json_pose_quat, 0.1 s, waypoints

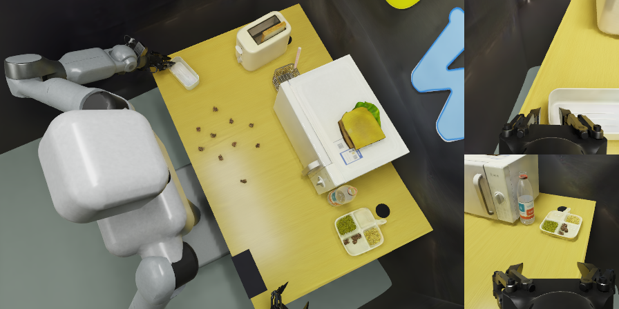R 287 -465 204, 74 29 -60, 37 -93 1, 89. L 236 614 42, 64 20 -75, 30 -95 0, 31. Camera 163 -211 1361, 10 23 -97, 91 -42 0
{"right": {"position": [0.287, -0.465, 0.204], "rotation": [0.081, -0.879, -0.172, -0.438], "gripper": 0.089}, "left": {"position": [0.236, 0.614, 0.042], "rotation": [0.054, -0.923, -0.143, -0.353], "gripper": 0.031}}

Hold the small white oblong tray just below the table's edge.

{"right": {"position": [0.286, -0.465, 0.204]}, "left": {"position": [0.246, 0.618, 0.031], "rotation": [0.055, -0.923, -0.144, -0.353], "gripper": 0.026}}
